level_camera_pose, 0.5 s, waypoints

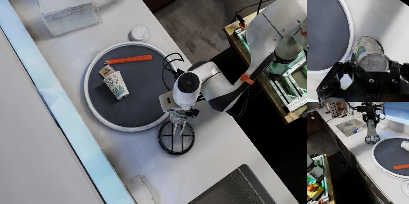R 107 1312 376, 0 100 1, 86 1 -51, 67. Camera 1495, 0 95 30, 100 0 0
R527828344500600501586501449067

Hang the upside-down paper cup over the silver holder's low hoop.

R526828343500600500586500449066
